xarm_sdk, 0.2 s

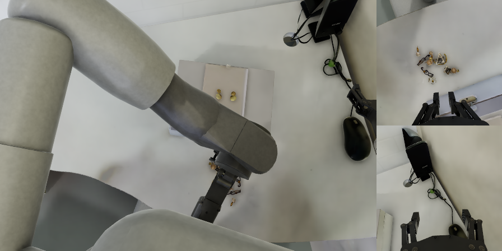R 474 -234 226, 82 10 -57, 12 -99 -1, 72. L 261 -11 100, 2 0 -100, 17 99 0, 17. Camera 126 37 917, 23 8 -97, 32 -95 0
right.set_servo_cartesian([473.6, -234.2, 225.5, -178.6, -55.3, 5.6])
right.set_gripper_position(850)
left.set_servo_cartesian([260.6, -10.7, 100.5, 179.9, 0.9, 170.2])
left.set_gripper_position(196)

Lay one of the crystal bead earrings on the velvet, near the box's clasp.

left.set_servo_cartesian([228.9, -14.8, 67.6, 179.6, 0.4, 162.6])
left.set_gripper_position(185)
